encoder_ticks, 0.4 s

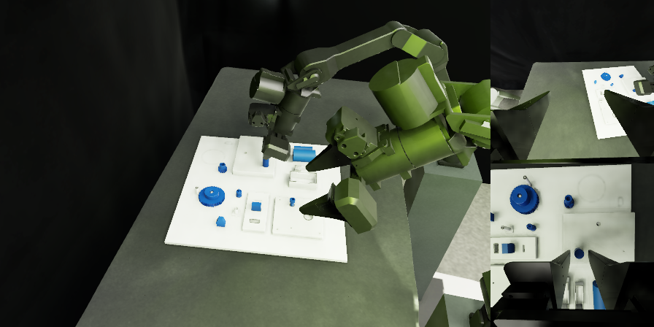R joints 21 124 102 -49 5 14, 468 -88 65, 34 3 -94, 10 -99 0, 29. L joints 1 69 75 -45 0 -1, 348 254 287, 78 1 -63, 2 -100 1, 86. Camera 346 694 693, 17 -74 -65, -97 -23 0
2283,3457,3210,1491,2106,2208,29,2057,2831,2905,1531,2047,2042,86

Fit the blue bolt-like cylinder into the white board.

2284,3465,3183,1524,2106,2209,30,2057,2831,2905,1531,2047,2042,86
